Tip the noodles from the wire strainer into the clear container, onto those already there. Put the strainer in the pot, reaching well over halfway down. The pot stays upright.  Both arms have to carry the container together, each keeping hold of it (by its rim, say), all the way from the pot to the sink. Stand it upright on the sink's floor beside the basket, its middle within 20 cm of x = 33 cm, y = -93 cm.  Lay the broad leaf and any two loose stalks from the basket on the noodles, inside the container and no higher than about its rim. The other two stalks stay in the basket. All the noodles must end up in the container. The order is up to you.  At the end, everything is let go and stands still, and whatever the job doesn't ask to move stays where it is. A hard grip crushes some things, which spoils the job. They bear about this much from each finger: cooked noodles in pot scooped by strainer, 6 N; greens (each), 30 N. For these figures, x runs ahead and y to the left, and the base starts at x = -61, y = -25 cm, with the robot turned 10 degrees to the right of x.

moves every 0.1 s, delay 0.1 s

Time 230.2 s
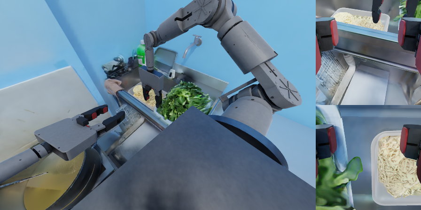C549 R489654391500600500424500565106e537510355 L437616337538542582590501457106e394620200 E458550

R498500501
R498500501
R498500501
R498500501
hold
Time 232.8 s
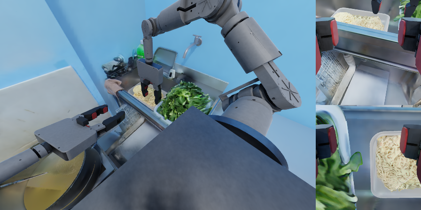C549 R488641390499600498424501565106e540505353 L437616337538542582590501457106e394620200 E458550

R508490493
R507490493499500501500
R506491494499500502500
R508492493498500502500
R509494492
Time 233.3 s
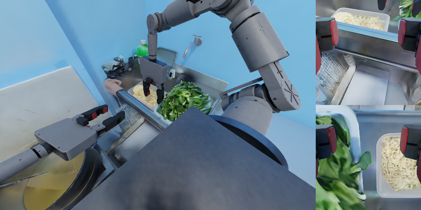C549 R493636386497600495424501565106e547500352 L437616337538542582590501457106e394620200 E458550

R509494491498500501500
R509494491498500502500
R509494492498500502500
R509495492498500502500
R510495491
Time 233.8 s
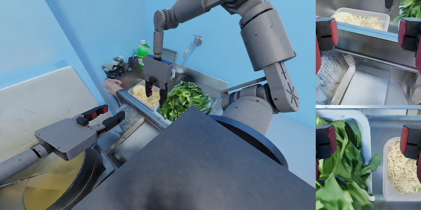C549 R497633380494599491424501564106e554496351 L437616337538542582590501457106e394620200 E458550

R509495492499500501500
R509495492498500502500
R510495491
R510495491498500501500
R509494491498500502500
